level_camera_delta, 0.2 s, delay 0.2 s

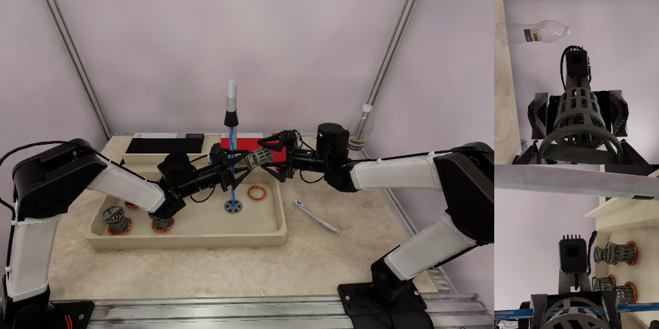R 58 423 523, -93 14 35, 17 98 5, 85. L 8 431 500, 91 -17 37, -16 -98 -7, 58. Camera 638, 2 66 75, 100 -2 0

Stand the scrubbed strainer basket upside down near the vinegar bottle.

R500500500500500500416 L500500500500500500459
